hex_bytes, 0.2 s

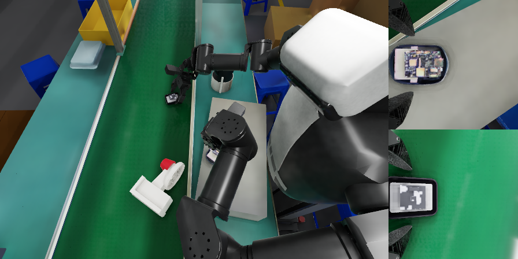R -125 917 766, -48 86 -14, -29 0 96, 92. L 103 746 356, 16 97 20, 76 1 -65, 92. Camera 922, 0 85 52, 100 0 0

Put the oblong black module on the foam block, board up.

8008008008008008000007FF80178B7F47FF7FD013
